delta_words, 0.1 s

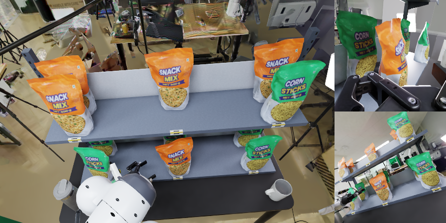R -126 953 423, 83 3 56, 55 -9 -83, 88. Camera 1182, -4 77 64, 100 5 0

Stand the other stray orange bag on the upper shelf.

R left 6 up 6 away 12 ccw 1 tipright 5
